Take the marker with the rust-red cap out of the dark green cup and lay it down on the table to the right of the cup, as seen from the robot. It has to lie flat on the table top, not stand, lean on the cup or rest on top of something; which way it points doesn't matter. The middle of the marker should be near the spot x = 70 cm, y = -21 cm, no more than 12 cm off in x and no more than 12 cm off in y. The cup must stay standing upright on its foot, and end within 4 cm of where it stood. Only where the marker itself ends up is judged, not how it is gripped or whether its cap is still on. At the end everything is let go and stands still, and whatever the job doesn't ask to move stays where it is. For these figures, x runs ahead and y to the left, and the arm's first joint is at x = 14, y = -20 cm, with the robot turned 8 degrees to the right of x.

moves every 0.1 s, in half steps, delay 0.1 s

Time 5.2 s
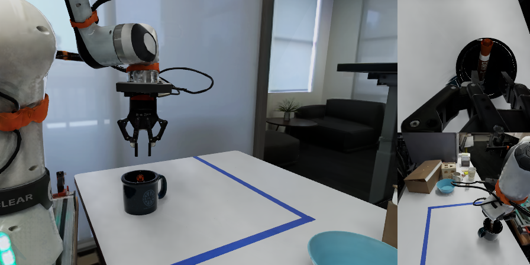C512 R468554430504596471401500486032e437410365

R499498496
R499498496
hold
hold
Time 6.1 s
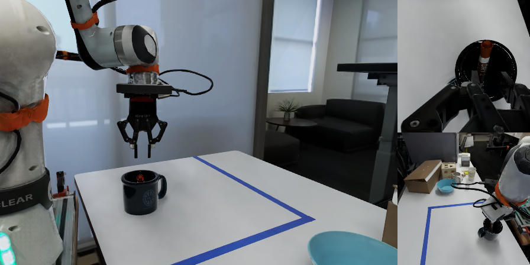C512 R467556429504595470401499485032e438411367

R492562486
R498556487504504499500
R502550488505504498500
R503540491505504498500
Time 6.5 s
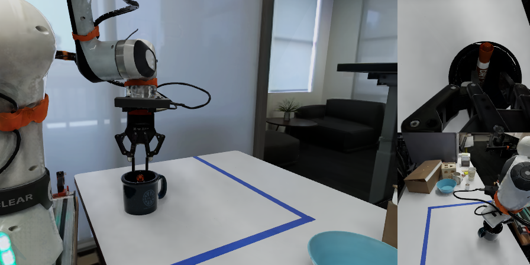C512 R466565427504595469401499484032e442412372

R502538490505506498500
R502536490506506500500
R503534491506506500500
R503526491506506500500
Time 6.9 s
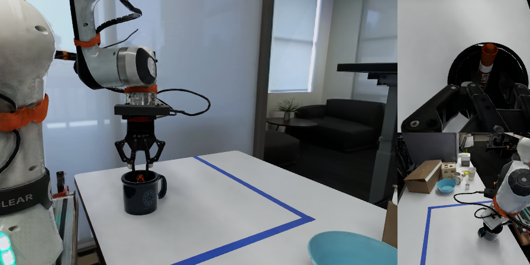C512 R466569426504595469401499484032e445414375

R503524492505504498500
R501524492505504498500
R500522494505504498500
R499522491505506498500
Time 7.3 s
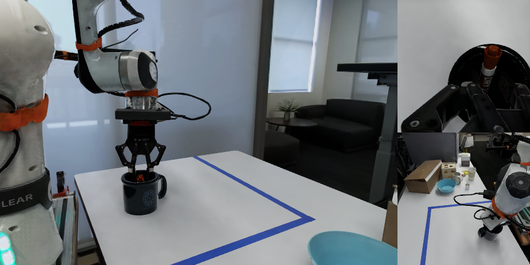C512 R467571425504595469401499484032e447414376

R501522492505506498500
R500520494505506498500
R500516494506504500500
R498514495506504500493
